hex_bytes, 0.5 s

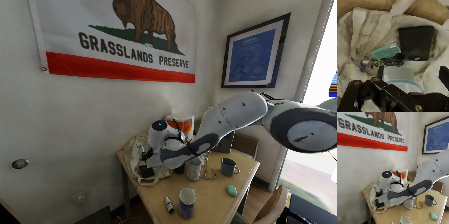R -96 463 591, -17 88 44, -94 -2 -33, 88. Camera 591, 0 22 98, 100 -2 0

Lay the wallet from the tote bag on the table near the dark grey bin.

7DF89C84376785776D002
